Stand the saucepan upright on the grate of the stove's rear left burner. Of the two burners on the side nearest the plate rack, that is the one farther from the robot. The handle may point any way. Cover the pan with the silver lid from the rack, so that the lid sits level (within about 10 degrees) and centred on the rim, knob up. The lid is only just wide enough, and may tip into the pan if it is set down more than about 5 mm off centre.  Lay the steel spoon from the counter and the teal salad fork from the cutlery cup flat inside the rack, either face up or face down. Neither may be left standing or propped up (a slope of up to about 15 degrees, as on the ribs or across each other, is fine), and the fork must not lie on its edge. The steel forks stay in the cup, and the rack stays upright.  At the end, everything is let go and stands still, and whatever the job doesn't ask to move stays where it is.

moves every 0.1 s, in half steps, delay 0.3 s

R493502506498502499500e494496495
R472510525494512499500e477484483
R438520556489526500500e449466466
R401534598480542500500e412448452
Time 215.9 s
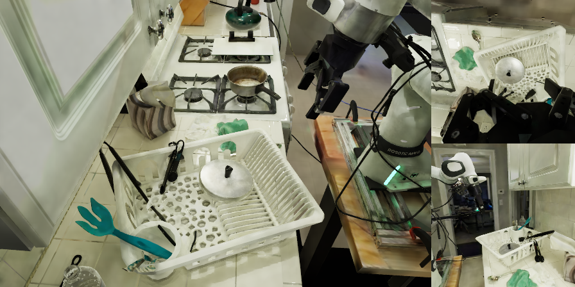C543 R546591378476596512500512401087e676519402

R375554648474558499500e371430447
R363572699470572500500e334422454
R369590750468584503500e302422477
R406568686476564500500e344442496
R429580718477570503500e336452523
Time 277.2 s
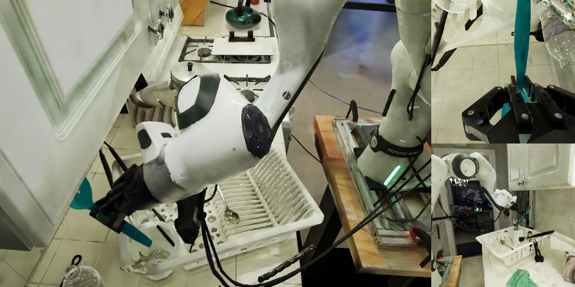C543 R445614329422562508488498401020e573525394

hold
R496506500
R495506498
R494504495
R494504495
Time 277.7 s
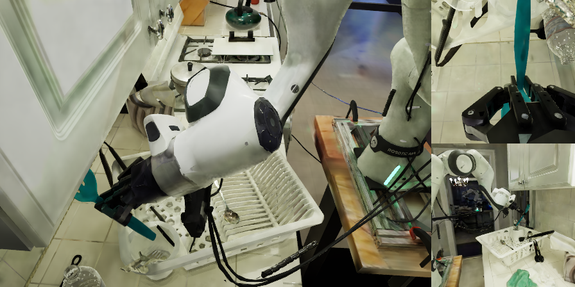C543 R447611331422561510487500401020e576523394

R494504495
R494504495
R494504495
R494502495
R494500495
R495500496
R497500497
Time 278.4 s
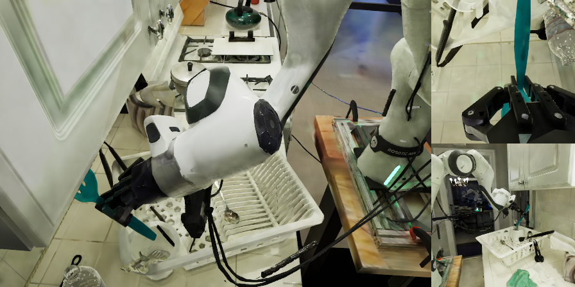C543 R447612330422561510487500401020e576523394

hold
hold
hold
hold
R516504514499506493490
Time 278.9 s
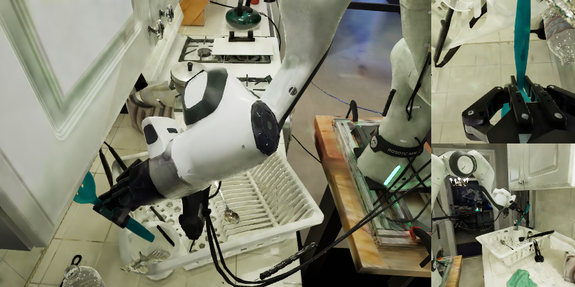C543 R446612330422561510487499401020e575523394

R531510525496514485490
R549518537495522476490
R565520546493526471490
R576520556492528468490
R583518563492528468490
R587520570490532469490
R590522573487534470490
R592526574484538473490
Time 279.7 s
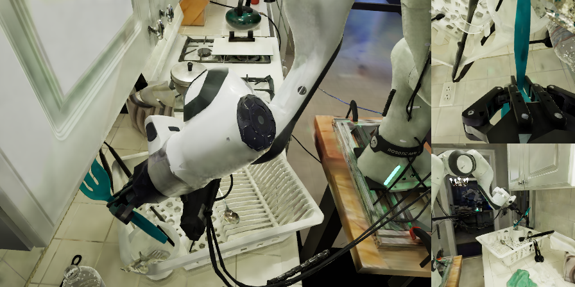C543 R453617336434573518470496405020e577522395

R590528573480540476490
R587530570479542479490
R585530569476546485490
R583532565474546489490
R580532562474548490490
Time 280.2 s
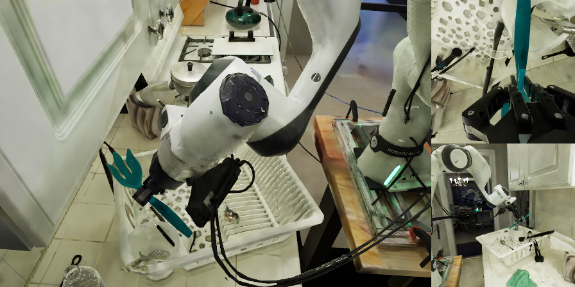C543 R465623347451584523448493415020e581518397

R575530558470548493490
R572530554469548495490
R570530553469546497490
R568532554469548497490
R567536556468546492490
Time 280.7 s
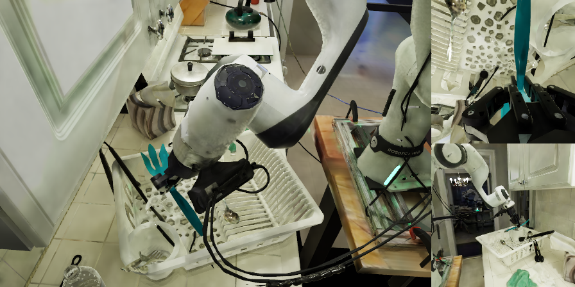C543 R476631357464590523425487435020e585516400

R564542557469546491490
R556552551469538482490
R548560545470530474490
R532568532473516466490
R517576516474504460490
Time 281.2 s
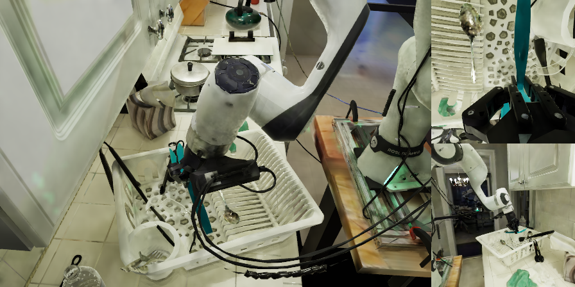C543 R486640366476596516409484461020e587515404

R508584506479498464490
R498586495481496470490
R493582490485496480490
R493574490488498488490
R494556493492500494490
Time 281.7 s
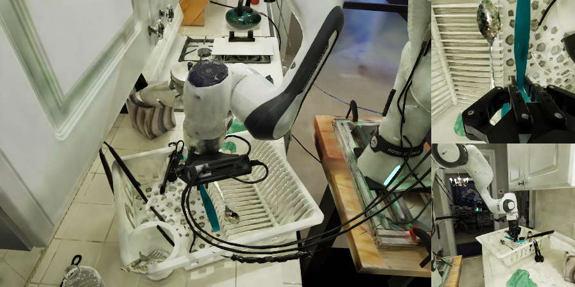C543 R491654372497600507405500467019e580519408

R492540499495500498490
R488522501
R487512501
R488506501
R488504501
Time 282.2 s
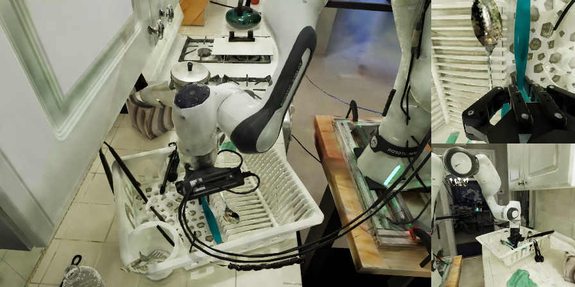C543 R491665370504600503406505467019e572526411

R490504502498498504514
R490504502498498504508
R490504502498498504508
R490504502
R492504503
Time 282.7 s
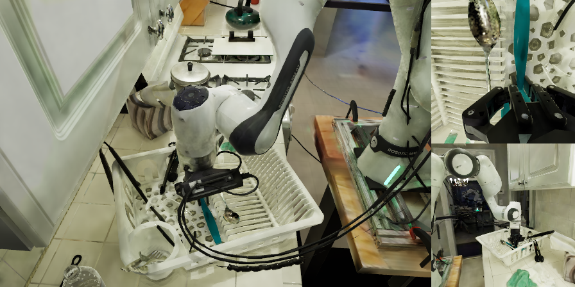C543 R491665370504600503406505467025e571527411

R495504502
hold
hold
hold
hold
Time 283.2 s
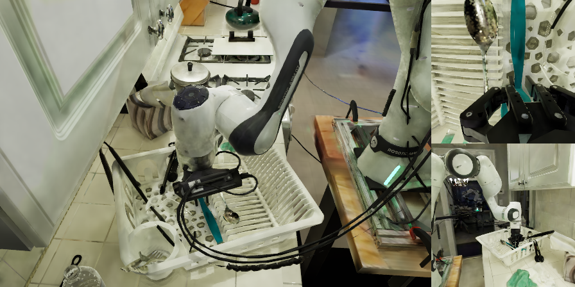C543 R490666370503600503406503466027e571527410

hold
R502480501
R502458501
R511424500499502502540
R521392503498502504540
R544382504501502507540
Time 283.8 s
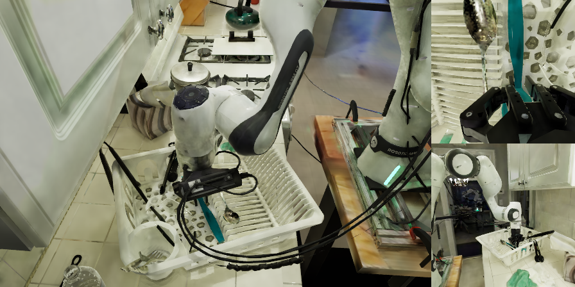C543 R489665370502600503406503466027e572525410

R569384511506500507532
R589400518508500508524
R597412519507500510515
R593420522506502511507
R591426523508502512500
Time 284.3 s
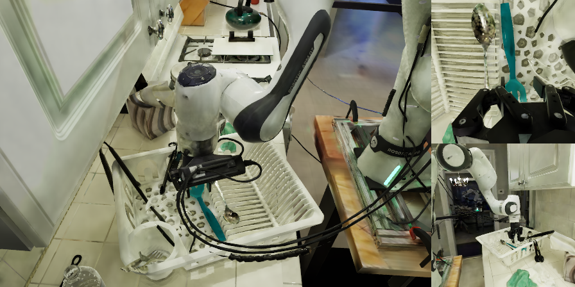C543 R491651369496600502406497465063e581518408

R585430525508502512500
R582432523508502512500
R577438523508502512500
R573444524508502512500
R556460521507502510500
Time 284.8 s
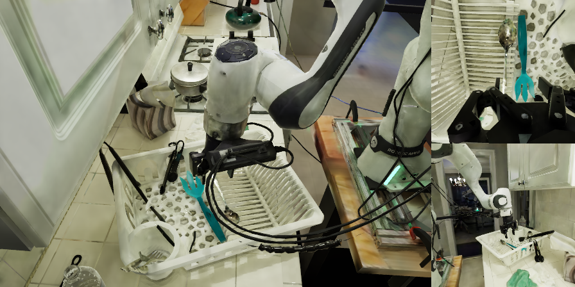C543 R502639369490599504407492465070e599509403

R542474519506502507500
R531486514
R525494509
R520496505
R518496504
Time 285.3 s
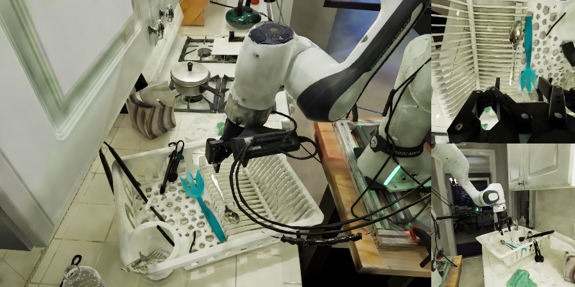C543 R509632372484599507407488465070e613505398

R515494505
R510494507
R506496507
R502498505
hold
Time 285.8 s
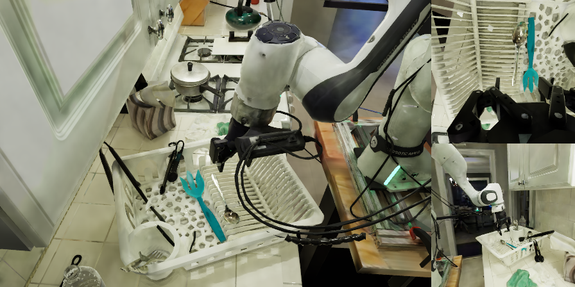C543 R511632372484599507407488465070e615505397

hold
hold
hold
R497502497
R497502497
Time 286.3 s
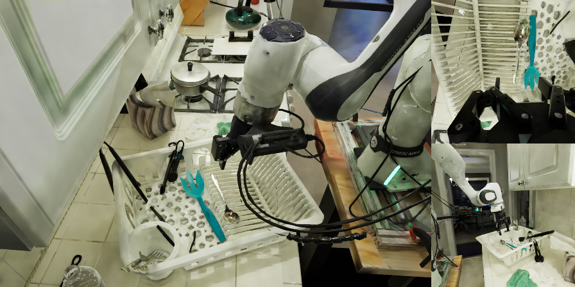C543 R511632373484598508407487465070e617505396

R497502497
R497502497
R497502497
R497502497
hold
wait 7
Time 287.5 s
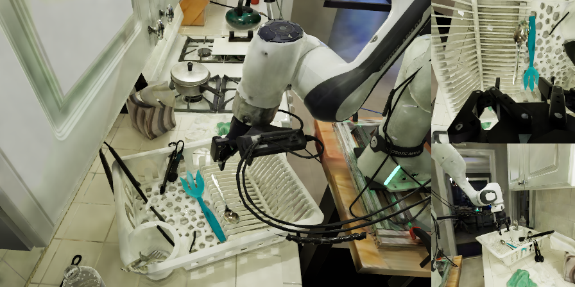C543 R511632372484598507407487465070e616505397

hold
hold
hold
hold
hold
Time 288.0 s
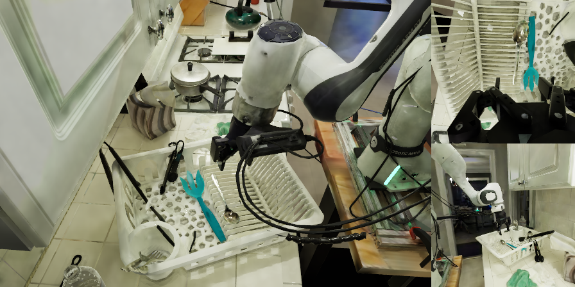C543 R511632372484598507407487465070e616505397

done
